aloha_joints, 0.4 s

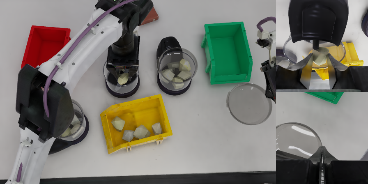R joints -5 75 66 -60 -12 -28, 266 -311 167, 39 16 -91, 41 -91 1, 3. L joints -34 135 127 -80 0 -30, 353 52 93, 1 -1 -100, -7 -100 1, 29. Camera -1 13 868, 36 0 -93, -1 -100 0
[-0.595, 2.356, 2.224, -1.389, 0.004, -0.523, 0.35, -0.092, 1.308, 1.160, -1.045, -0.201, -0.482, 0.03]

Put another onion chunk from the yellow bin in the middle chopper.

[-0.605, 2.391, 2.223, -1.384, 0.005, -0.527, 0.50, -0.092, 1.308, 1.160, -1.045, -0.201, -0.482, 0.00]
